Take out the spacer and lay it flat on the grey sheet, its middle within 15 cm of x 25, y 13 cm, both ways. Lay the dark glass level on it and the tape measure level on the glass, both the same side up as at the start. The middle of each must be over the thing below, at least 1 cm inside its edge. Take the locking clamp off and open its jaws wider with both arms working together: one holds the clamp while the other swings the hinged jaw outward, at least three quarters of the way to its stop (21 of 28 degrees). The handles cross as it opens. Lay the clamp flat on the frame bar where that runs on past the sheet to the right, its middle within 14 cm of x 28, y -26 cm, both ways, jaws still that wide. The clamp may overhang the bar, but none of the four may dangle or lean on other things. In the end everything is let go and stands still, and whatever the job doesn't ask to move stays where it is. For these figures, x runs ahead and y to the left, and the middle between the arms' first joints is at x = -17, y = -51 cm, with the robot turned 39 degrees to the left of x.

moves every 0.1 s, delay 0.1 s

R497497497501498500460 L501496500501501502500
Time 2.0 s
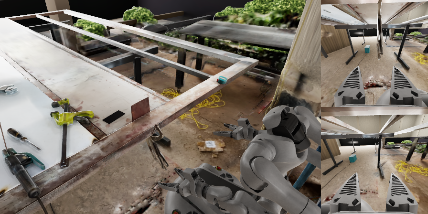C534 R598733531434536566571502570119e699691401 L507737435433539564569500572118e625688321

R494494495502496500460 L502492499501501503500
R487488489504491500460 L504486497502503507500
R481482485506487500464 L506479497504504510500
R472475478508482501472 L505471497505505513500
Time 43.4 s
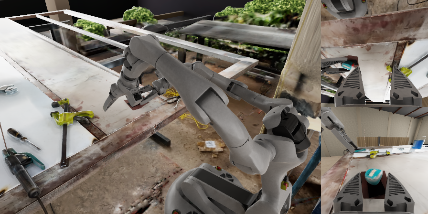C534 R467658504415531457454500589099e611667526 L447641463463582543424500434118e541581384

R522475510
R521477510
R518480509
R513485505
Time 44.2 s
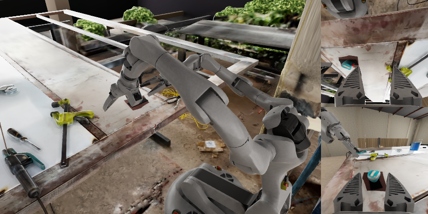C534 R477648510415531457455500589099e616662530 L447641463463582543424500434118e541581384

R502496499
R502496499
R501496499
R501497499
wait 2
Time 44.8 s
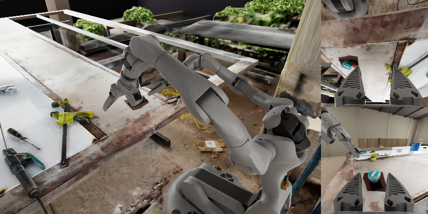C534 R477647509415531457454500589099e617662530 L447641463463582543424500434118e541581384

hold
hold
hold
hold
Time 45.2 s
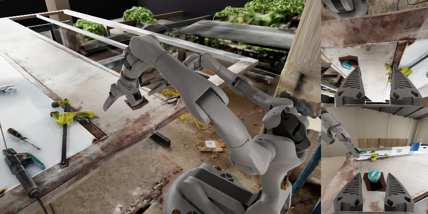C534 R477647509415531457454500589099e617662530 L447641463463582543424500434118e541581384

hold
hold
hold
hold
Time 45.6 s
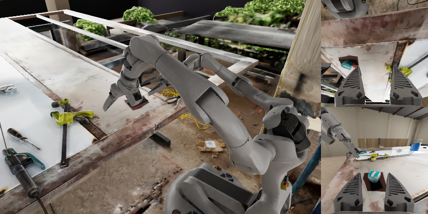C534 R477647509415531457454500589099e617662530 L447641463463582543424500434118e541581384

hold
hold
hold
hold
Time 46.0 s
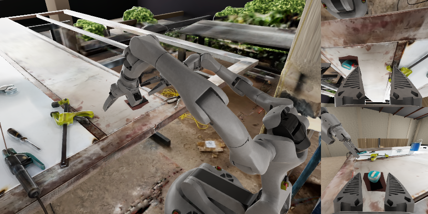C534 R477647509415531457454500589099e617662530 L447641463463582543424500434118e541581384

done
